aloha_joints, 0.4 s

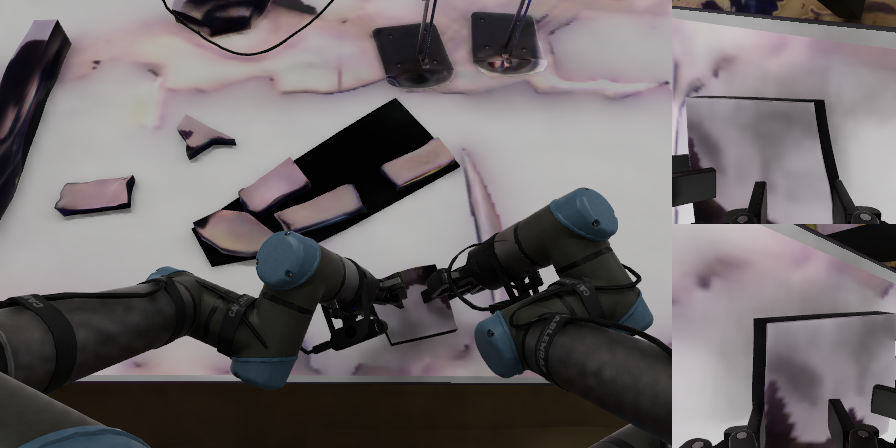R joints -65 -87 -147 -23 117 -166, 326 -170 66, -4 50 -86, -23 84 50, 44. L joints -113 -97 -141 -12 67 140, 306 -78 65, 11 -48 -87, -19 85 -49, 45. Camera 1 -1 862, 51 1 -86, 1 -100 -1
[-1.968, -1.687, -2.466, -0.213, 1.161, 2.443, 0.51, -1.135, -1.517, -2.573, -0.393, 2.041, -2.892, 0.51]

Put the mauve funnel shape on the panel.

[-1.911, -1.666, -2.295, -0.409, 1.150, 2.463, 0.50, -1.210, -1.563, -2.331, -0.645, 2.062, -3.013, 0.50]
